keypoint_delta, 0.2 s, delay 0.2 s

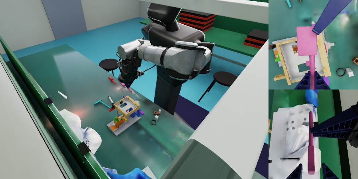R -64 582 753, -7 0 -100, 0 -100 0, 29. L -40 574 691, -13 97 22, 86 0 52, 7. Camera 871, 0 65 76, 100 0 0

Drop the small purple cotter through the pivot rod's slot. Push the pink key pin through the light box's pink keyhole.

R499501488500505500499496499 L500500500494500497507500504
